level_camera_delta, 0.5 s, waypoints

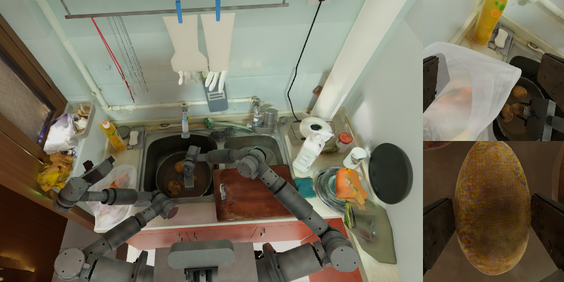R -167 1261 553, -14 97 18, -9 -19 98, 59. L -470 875 456, -5 64 77, 85 -38 37, 78. Camera 1099, -2 84 54, 100 3 0

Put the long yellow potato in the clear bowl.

R516393486500500501460 L500500500500500500500
